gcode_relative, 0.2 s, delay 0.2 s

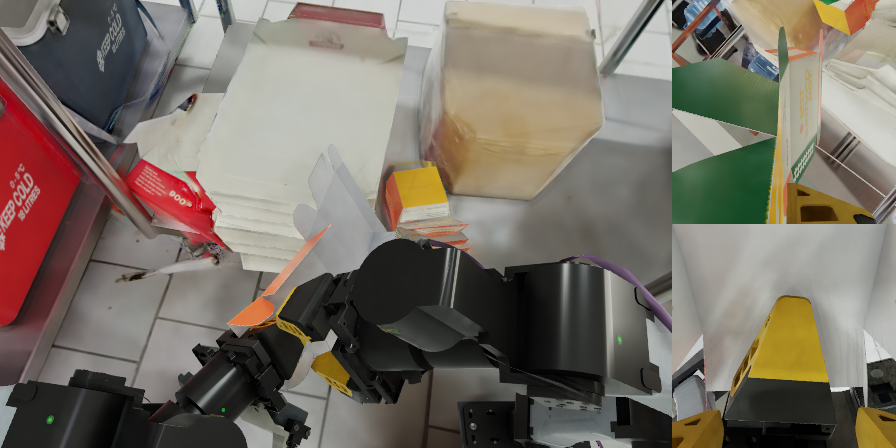R 61 11 416, 9 75 -65, -54 -51 -67, 53. L 91 32 371, 73 -59 -35, 22 69 -69, 2. Camera -34 -18 875, 43 0 -90, -1 -100 0

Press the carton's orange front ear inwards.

T1 G91 G1 X0.7 Y2.1 Z-1.7 A0.0 B0.1 C-0.1 S55.8
T2 G91 G1 X0.2 Y0.3 Z-0.3 A0.2 B0.0 C0.0 S0.0
